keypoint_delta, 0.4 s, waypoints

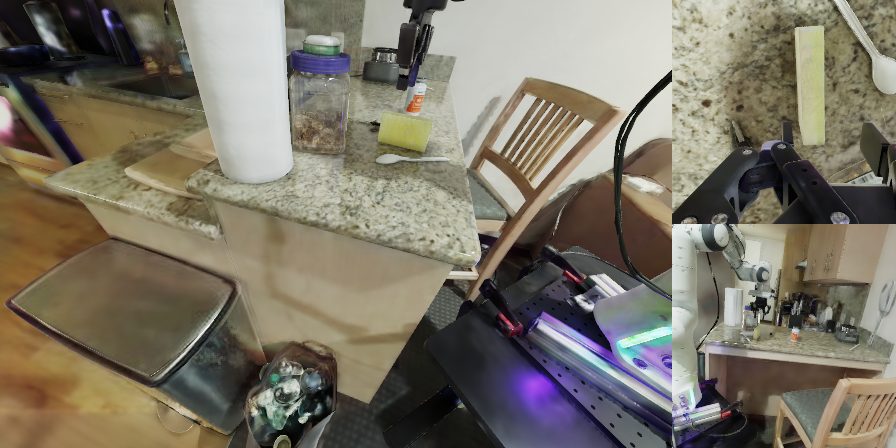R 154 107 572, -1 100 -3, -50 -3 -86, 51. Camera 238, 4 66 75, 100 -6 0

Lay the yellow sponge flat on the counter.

R518564489498498513504502499
